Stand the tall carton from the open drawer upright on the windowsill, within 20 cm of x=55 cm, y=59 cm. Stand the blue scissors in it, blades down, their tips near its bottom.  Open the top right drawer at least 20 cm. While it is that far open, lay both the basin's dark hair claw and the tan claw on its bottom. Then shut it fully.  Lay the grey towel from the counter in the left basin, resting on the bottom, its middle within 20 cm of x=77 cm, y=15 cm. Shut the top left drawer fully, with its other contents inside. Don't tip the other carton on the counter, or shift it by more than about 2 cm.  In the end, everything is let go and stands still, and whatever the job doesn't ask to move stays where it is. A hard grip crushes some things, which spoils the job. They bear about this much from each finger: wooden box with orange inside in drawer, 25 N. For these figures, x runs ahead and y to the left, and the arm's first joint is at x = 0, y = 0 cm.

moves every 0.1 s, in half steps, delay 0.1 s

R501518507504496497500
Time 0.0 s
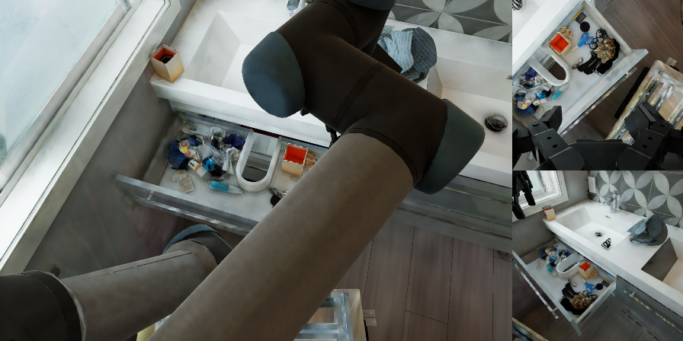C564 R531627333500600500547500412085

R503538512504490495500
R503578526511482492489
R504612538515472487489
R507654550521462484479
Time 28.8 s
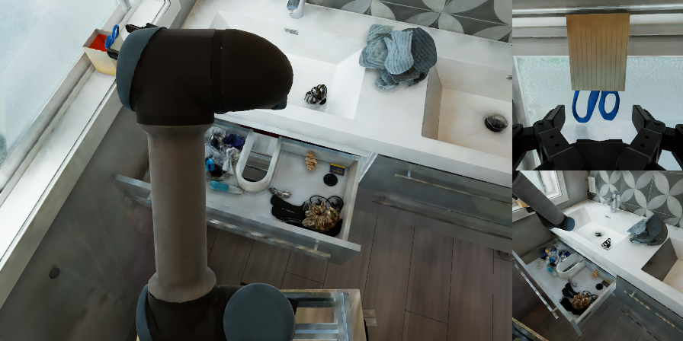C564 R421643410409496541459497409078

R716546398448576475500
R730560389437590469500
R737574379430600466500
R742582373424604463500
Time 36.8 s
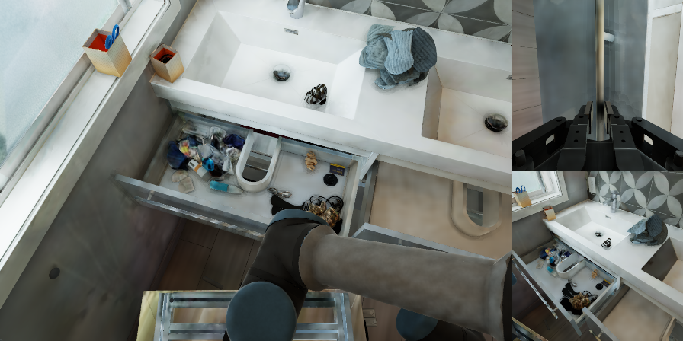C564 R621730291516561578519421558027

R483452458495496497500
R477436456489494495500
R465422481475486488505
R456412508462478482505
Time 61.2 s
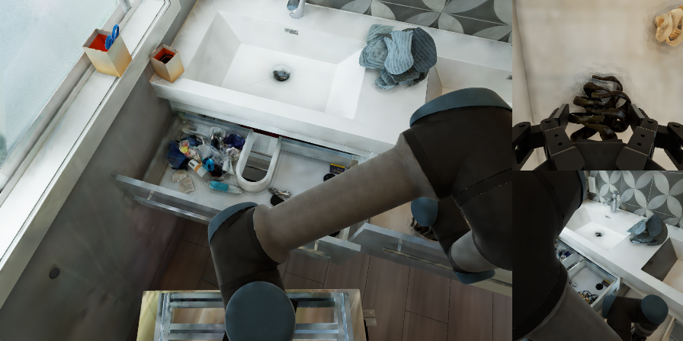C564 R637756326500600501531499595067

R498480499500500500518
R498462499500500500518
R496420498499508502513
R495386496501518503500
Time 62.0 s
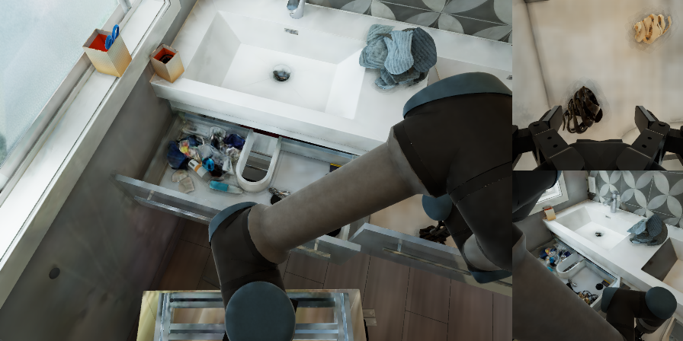C564 R636737325497600503550499586079

R476344471515614514491
R476350468515614514491
R468370447516612512491
R462388428516608512491
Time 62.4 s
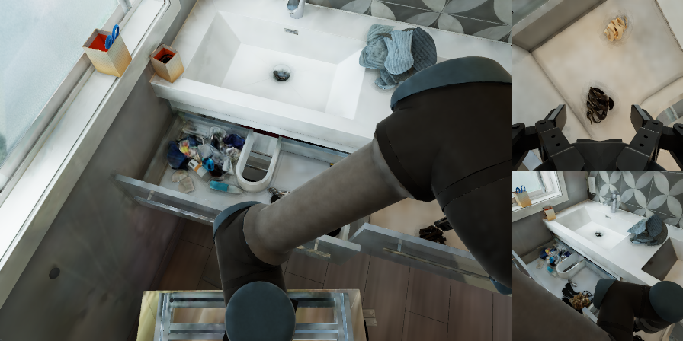C564 R634718322495599512584498554071

R449418391518604509491
R439444361519602507492
R433468341518594504492
R431484331519590502493
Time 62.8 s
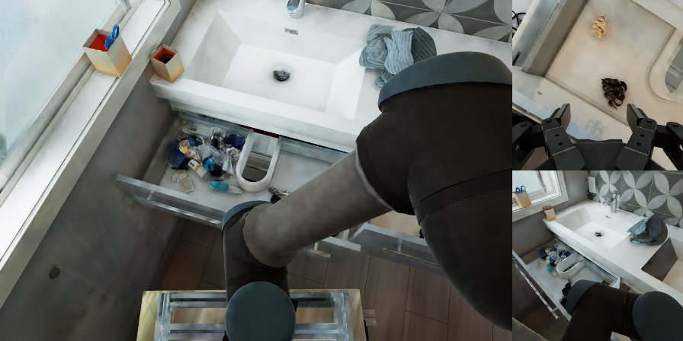C564 R628709308498598521599499513062

R435510341517580502494
R438532354516572499494
R454568393512556499500
R468600429507542499500
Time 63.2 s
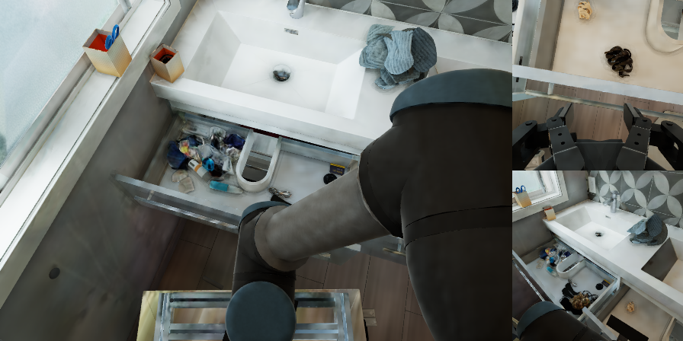C564 R621711289506596527598500480056

R481622466504526500500
R490634493503514499500
R496622505502508501500
R497604510
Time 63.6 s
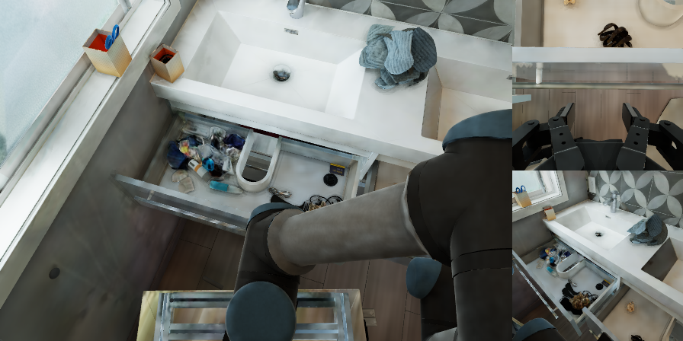C564 R619725285509596528595500470056

R500572518
R504544524
R507524530
R510512534
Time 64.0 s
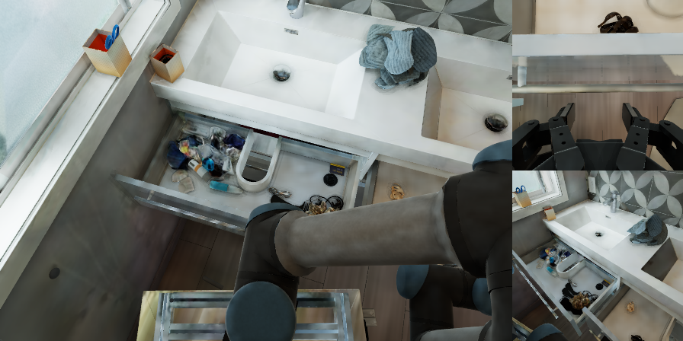C564 R619733287509596528595500469056

R512506539
R513504542
R521502566
R528502589
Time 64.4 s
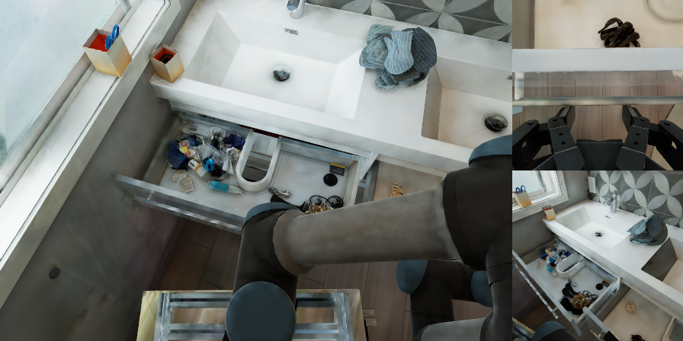C564 R621734291509596528595500469056

R540502624
R550500653
R556500677
R561500690
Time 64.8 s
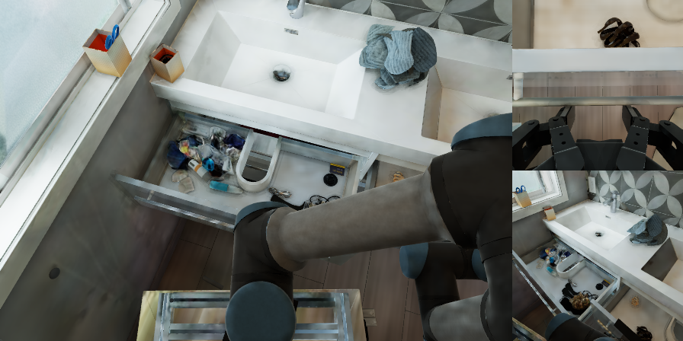C564 R626734306509596528595500469056

R561500694
R562500697
R555500676
R547500654
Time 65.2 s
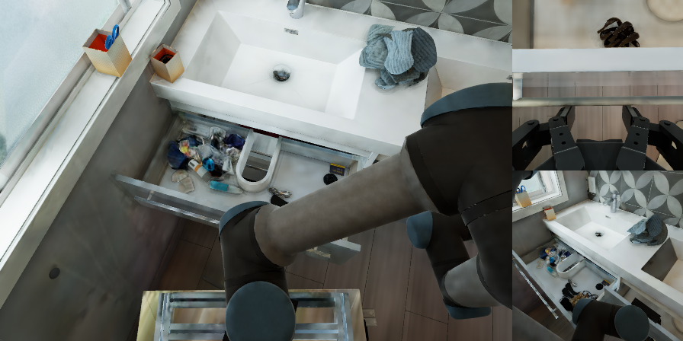C564 R633734329509596528595501469056

R536500618
R526500588
R517500562
R512500544
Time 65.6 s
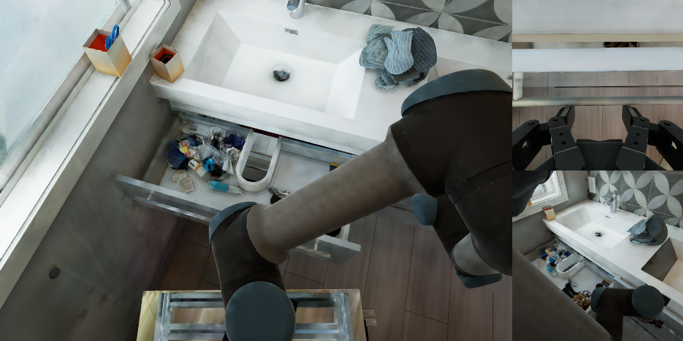C564 R637734342509596528595500469056

R508502533
R507502526
R504502520
R503502512
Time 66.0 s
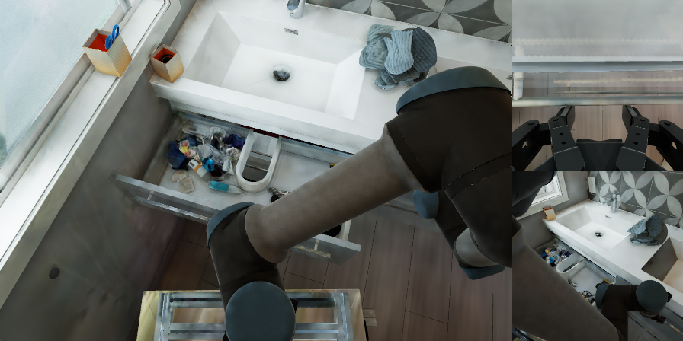C564 R639734346509596528595500469056

R500502509
R500502504
R500502504
hold
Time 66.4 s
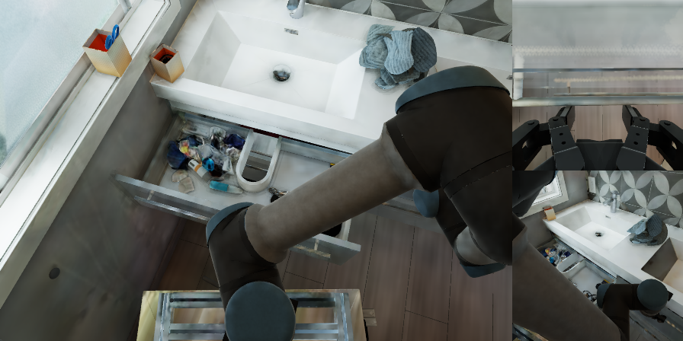C564 R639734346509596528595500469056

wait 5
R493486492
R487472480
R477442469
R469414458
R467388468
R464368478503502499500
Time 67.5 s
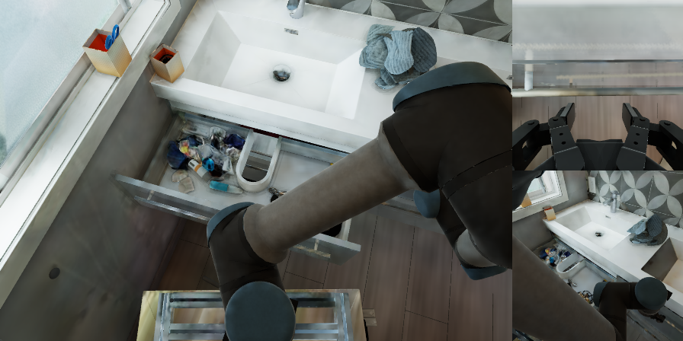C564 R636727343509596528595500469056

R460340496504502497505
R458320508505504498505
R453300524505504498509
R448288535505504498509
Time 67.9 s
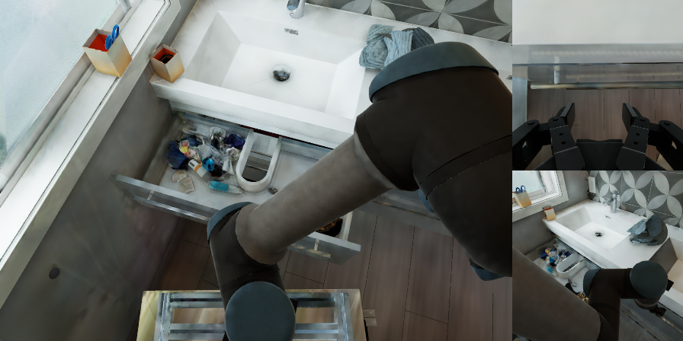C564 R632708343510595529595500468060

R442288559505504498508
R440292578506506496507
R438312610506506496508
R438328637506506496507
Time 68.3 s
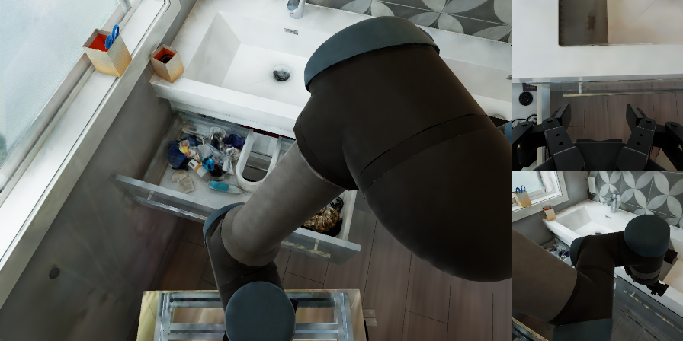C564 R625684350511594531594500466068

R439356666505504498508
R441378685505504498508
R442400701505504498507
R444416711504504497507
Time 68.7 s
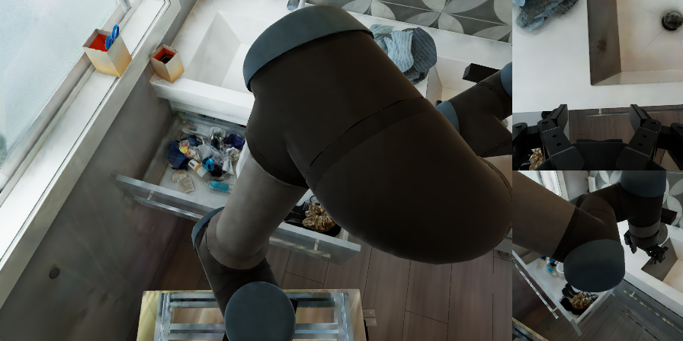C564 R619667371512594533593500464075

R445430713504504497507
R445438713503504499506
R450448703503504499506
R454454691503504499506
